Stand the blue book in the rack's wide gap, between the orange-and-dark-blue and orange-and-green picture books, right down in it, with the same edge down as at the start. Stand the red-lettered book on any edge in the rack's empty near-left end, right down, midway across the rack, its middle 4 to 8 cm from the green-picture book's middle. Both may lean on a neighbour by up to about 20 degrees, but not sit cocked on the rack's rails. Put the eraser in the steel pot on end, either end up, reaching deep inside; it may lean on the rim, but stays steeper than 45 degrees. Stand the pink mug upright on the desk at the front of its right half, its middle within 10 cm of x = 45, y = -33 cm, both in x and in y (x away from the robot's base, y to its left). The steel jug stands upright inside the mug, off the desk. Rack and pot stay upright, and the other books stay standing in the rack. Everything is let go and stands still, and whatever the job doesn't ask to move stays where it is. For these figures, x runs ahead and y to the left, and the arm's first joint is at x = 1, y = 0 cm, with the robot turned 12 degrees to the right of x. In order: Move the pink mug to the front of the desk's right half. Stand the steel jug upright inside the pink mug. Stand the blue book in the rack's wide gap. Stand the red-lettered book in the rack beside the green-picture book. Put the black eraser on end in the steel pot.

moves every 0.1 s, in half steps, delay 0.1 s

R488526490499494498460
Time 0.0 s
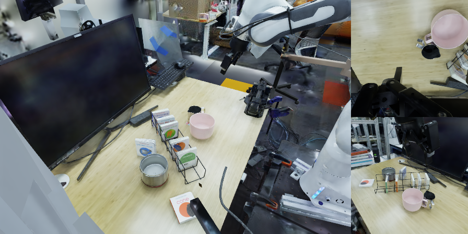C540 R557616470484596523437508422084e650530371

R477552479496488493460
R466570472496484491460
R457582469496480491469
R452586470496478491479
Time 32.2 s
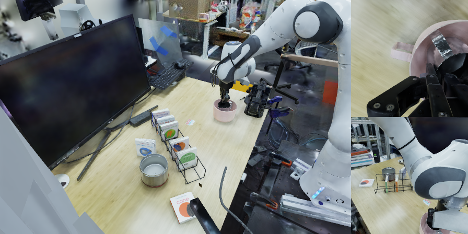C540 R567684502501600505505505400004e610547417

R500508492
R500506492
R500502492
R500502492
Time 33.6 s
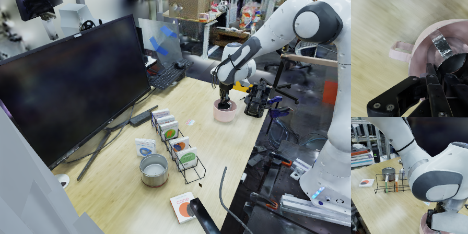C540 R567685502500600506505506400004e610547417

R504502495
R504502495
R503502497
R503502497496500499520
R503502497496500499520
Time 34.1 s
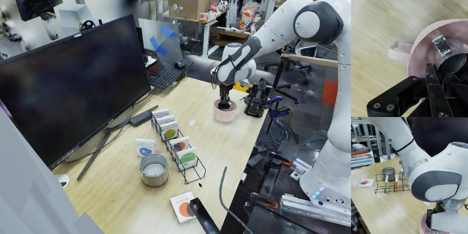C540 R567685501500600506505506400005e611547417

R502500499496500499518
R500494506498500499509
R499492512
R497492512
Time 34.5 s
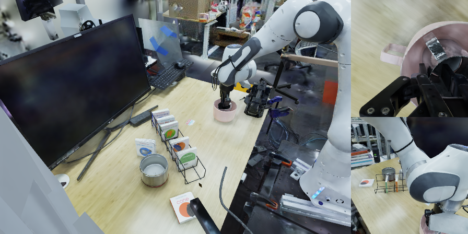C540 R568686500500600504506504400024e611547417

R495492511
R493494509
R496496505
hold
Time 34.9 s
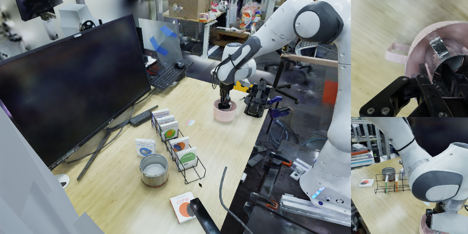C540 R567685501500600504506504400024e611547417

hold
R500486500
R500468500
R496422499
R495382495
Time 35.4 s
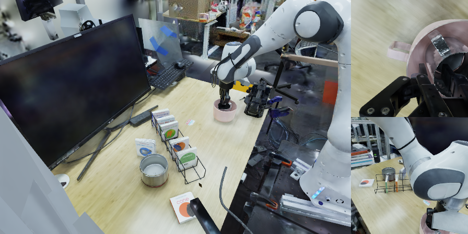C540 R566682501500600503506503400024e612545416

R477382477
R461398460
R447426444
R437456435504502495500
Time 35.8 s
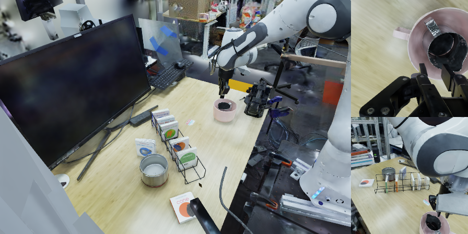C540 R560666498498600502507503400024e615541410

R436476432504504493500
R437484435504504493500
R460490451506504493500
R461492454505504495531
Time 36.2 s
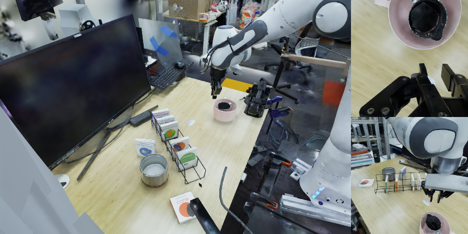C540 R548663489498600502507502400024e614539406

R457492453505504495531
R448492446505504495527
R458492455506504493518
R455494454506504493509
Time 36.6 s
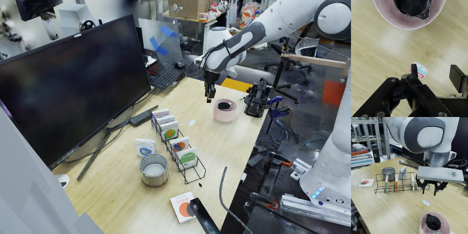C540 R540663481498600502507502400055e612539404

R450494455506504493500
R441496452505504495500
R454498464505504495500
R450502463505504495500
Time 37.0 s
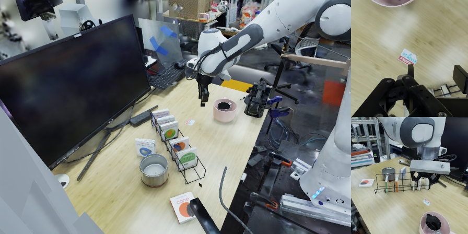C540 R531662473498600502508502400055e610539402

R446506464506504493500
R435508459506504493500
R445510468506504493500
R441512467505504495500
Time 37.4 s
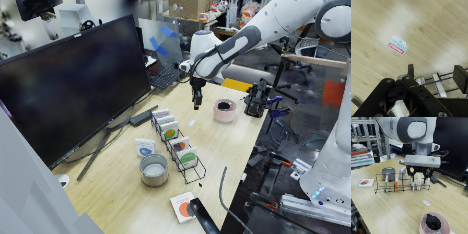C540 R524661467498600502508502400055e608540401

R438514468505506495500
R432514462506506493500
R443512472508504494500
R440512469508504494500
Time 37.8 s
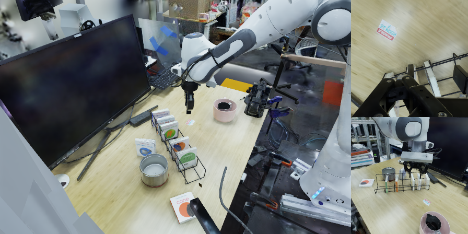C540 R513662458498600501507501400055e604542400

R436512468507504496500
R428512461507504496500
R442512471507504496500
R438514470507504496500
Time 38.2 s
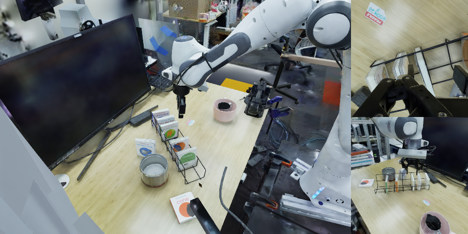C540 R504662451498600501507502400055e600544399

R434514469507504496500
R425514463507504496500
R439512473508504494500
R436514470508506494500
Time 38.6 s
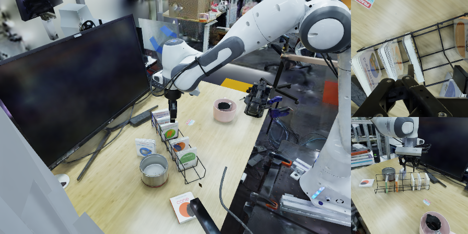C540 R496663445498600501508501400055e596546399

R432514469507506496500
R423514462507506496500
R437514472507506496500
R436518470507510496500
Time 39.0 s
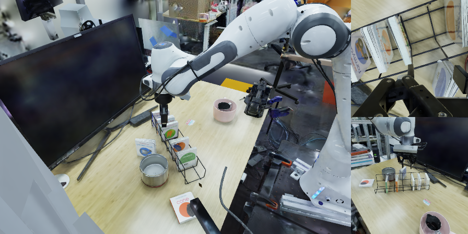C540 R487663438499600501507501400055e591550398

R432520469505516495500
R430520468505518495500
R437520474505518497500
R442522478505520497500
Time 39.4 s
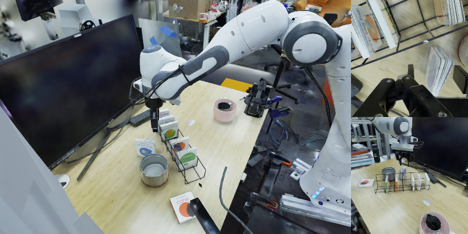C540 R479664431499600499502500400055e586554398

R450522484505520497500
R458520486505520497500
R464518488503520497500
R470516490503518497500
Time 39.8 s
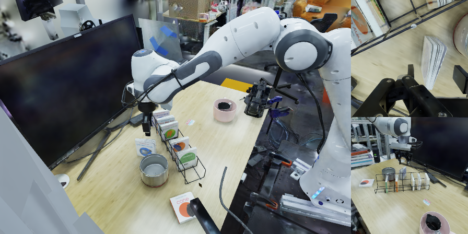C540 R472666427500600499494499400055e581559397

R471514492503516497500
R474514491502514499500
R474514491502514499500
R476516489502514499500
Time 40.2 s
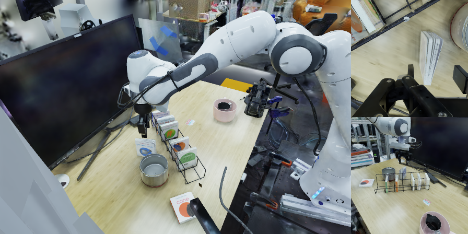C540 R469666426500600498489498401055e579561397

R480514490502512499500
R485514494502510499500
R488512497502508499500
R492510498504508499500
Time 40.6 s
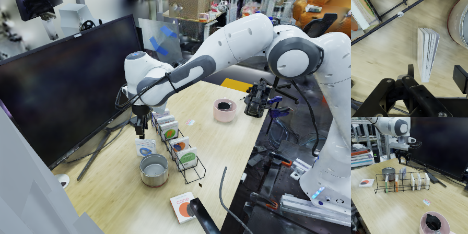C540 R467667425500600498487498401055e578563397

R492510498504508499500
R494508498505508497500
R494508500504506499500
R496506505
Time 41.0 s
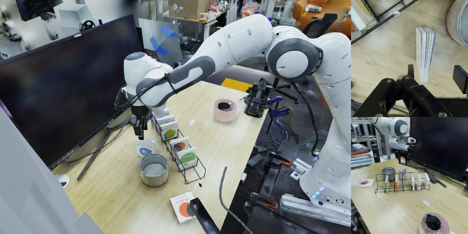C540 R467667424500600497485497401055e577563397

R500504508
R502502509
R500500506
R501498504
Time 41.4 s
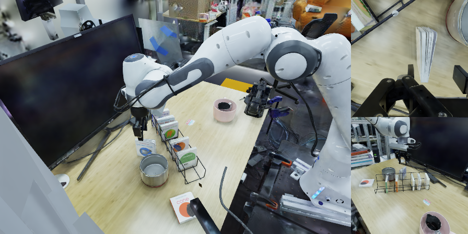C540 R467668424500600498483498401055e577564396

hold
hold
hold
hold
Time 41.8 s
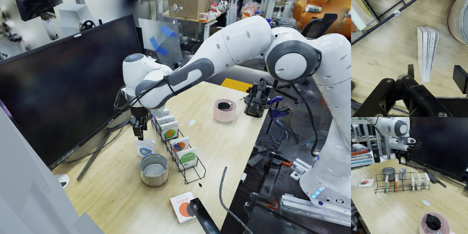C540 R467668425501600499483499401055e577564396

hold
R502528501502504501500
R505558504504508501500
R507578504502506501500
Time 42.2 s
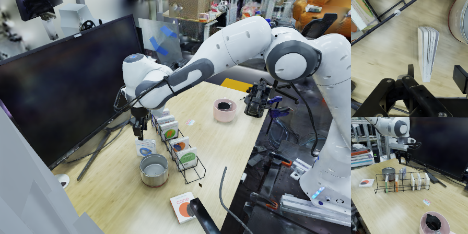C540 R466670425500600500482500402055e576565396

R508588502
R508572502
R506556502
R504534499
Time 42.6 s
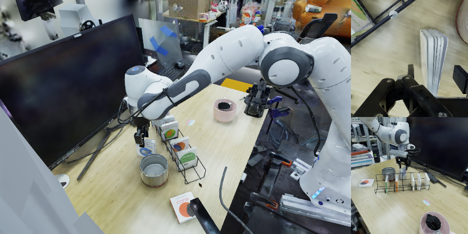C540 R467681425501600500481500402055e574568397

R504522499
R504512499502502501460
R504506499502502501460
R504504499500500500460
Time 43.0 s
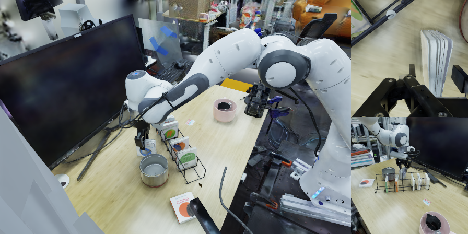C540 R467683425501600501480501402047e573570397

R504504499500500500460
R506504502500500500468
R506504500500500500478
R504504499500500500487
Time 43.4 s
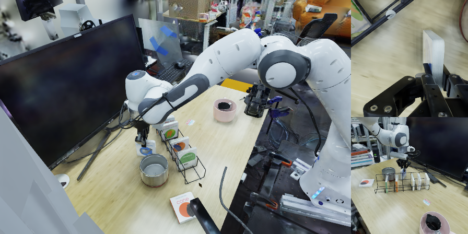C540 R467684425501600501480501402014e573570397

R504504499500500500487
R504504499500500500487
R504504499
R504504499
R504504499
R504504499
R504504499
R504504499
R504488499
R504474499
R505426497
R505380497
R507340496
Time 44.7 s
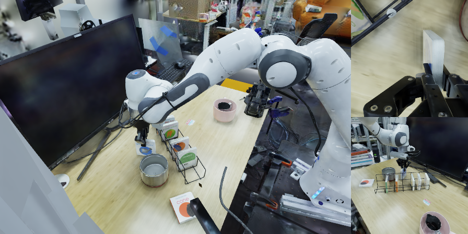C540 R466681426500600501480501402013e574568397

R512316495
R512360493
R518370497497496497490
R523378498496492499490
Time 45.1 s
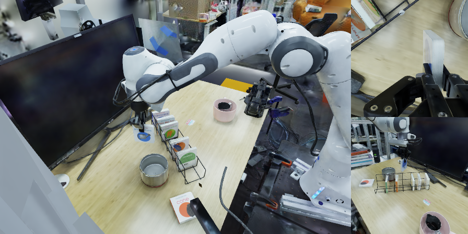C540 R467658426499600503480502402013e580559395

R545400510496482501490
R566416524495472505490
R576440525493470504490
R591464525492466506490
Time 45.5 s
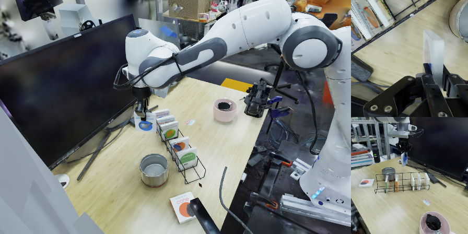C540 R472646431498600504488504401013e586553394

R592478519492462508490
R591486515491462510490
R593486515490460512490
R595484516490458512490
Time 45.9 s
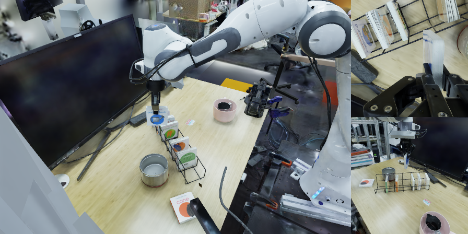C540 R482646437495600503502503400013e594546395

R591482515492460512490
R591482515492460514490
R591482517492458514490
R585482515494460515490
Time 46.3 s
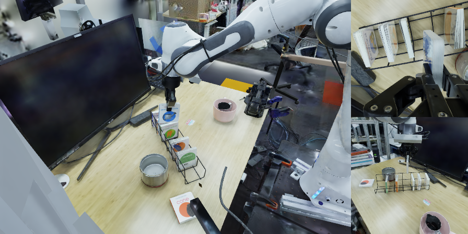C540 R497647443491600499522501403013e604540395

R572508512494464513490
R555530505494468513490
R538540496495474511490
R517544490495482509490
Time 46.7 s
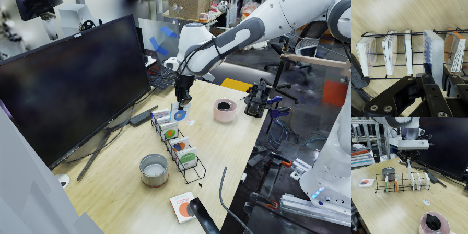C540 R508652447488599496536501407013e609538394

R499538487496488507490
R487532486496492507490
R478528488496494507490
R478524490496494507490
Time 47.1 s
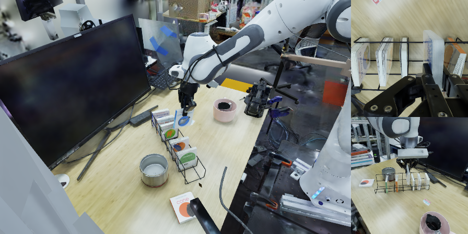C540 R510658446487599496539501408013e609538395

R477518492496496507490
R477514494494496507490
R479512494495496505490
R479510494495496505490
